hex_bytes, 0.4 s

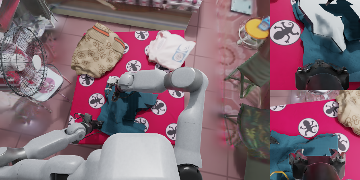R -148 1149 370, -36 93 7, 20 1 98, 86. L -222 1246 202, 34 88 33, 89 -19 -41, 0. Camera 1277, 0 94 33, 100 0 0

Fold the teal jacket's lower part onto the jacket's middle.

87380C7177FE8067FC002800800800800800800FFF
